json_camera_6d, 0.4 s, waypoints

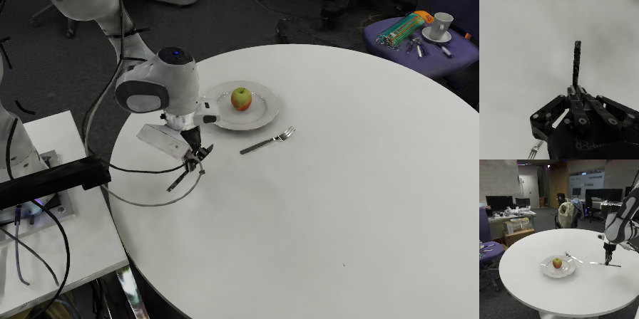R -134 17 1063, 0 68 73, -84 -40 38, 9. Camera 852, 0 -68 -73
{"arm": {"position": [-0.134, 0.017, 1.063], "rotation": [-0.550, 0.611, -0.570, -0.835, -0.402, 0.375], "gripper": 0.009}}

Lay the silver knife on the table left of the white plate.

{"arm": {"position": [-0.134, -0.018, 1.055], "rotation": [-0.555, 0.604, -0.572, -0.832, -0.406, 0.378], "gripper": 0.000}}
